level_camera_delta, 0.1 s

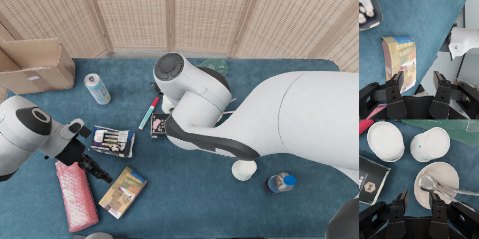R 57 732 323, 23 97 12, 87 -26 42, 35. L -219 740 98, 65 60 -47, 49 -80 -35, 50. Camera 848, 1 93 37, 100 -1 0

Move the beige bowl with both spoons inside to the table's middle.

R500502499500500500501 L500500500500500500499
